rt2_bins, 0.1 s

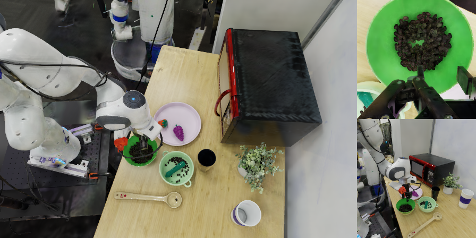R 369 -8 97, -3 -1 -100, -9 100 -1, 50. Camera 491 -404 1056, 4 46 -89, 100 -7 1

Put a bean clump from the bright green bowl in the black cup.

0 125 127 128 128 129 136 109
